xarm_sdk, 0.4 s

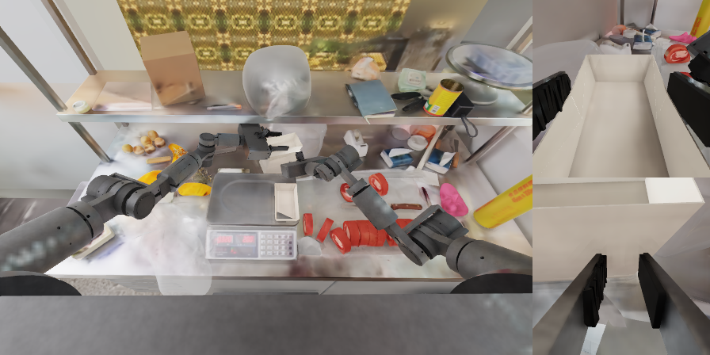R 685 -124 86, 69 19 -70, 26 -97 0, 25. L 728 -67 177, 27 -91 -31, -96 -28 1, 74. Base. Camera 62 1 851, 58 0 -81, 0 -100 0
right.set_servo_cartesian([685.4, -124.4, 86.2, -179.9, -45.9, 15.1])
right.set_gripper_position(220)
left.set_servo_cartesian([727.7, -66.8, 177.3, 179.0, -72.1, -72.5])
left.set_gripper_position(655)
base.move(0.0, 0.0, 0.0)

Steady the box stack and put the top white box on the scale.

right.set_servo_cartesian([655.2, -146.2, 121.8, -179.8, -42.4, 9.6])
right.set_gripper_position(306)
left.set_servo_cartesian([727.9, -66.8, 177.6, 179.3, -72.1, -72.9])
left.set_gripper_position(641)
